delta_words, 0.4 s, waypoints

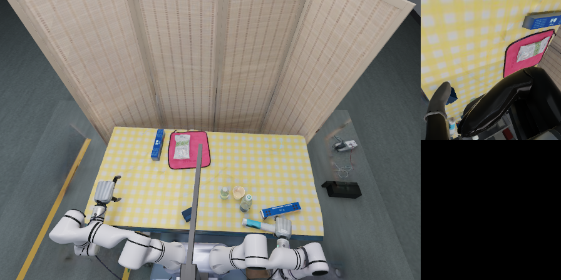R 406 1340 275, -24 95 19, 21 -14 97, 67, tips -17 86 132, -25 142 137, -30 87 92, -42 91 72, -59 88 68. L -442 1145 425, 47 77 44, -5 -47 88, 98, tips 11 67 138, 22 154 138, 32 81 94, 39 80 74, 53 87 60. Camera 1418, 2 84 54, 100 -3 0

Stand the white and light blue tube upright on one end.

R right 4 down 1 near 3 tipaway 0 close 1t500499500i500500500 L right 0 tipaway 0 open 5t500500500i500500500
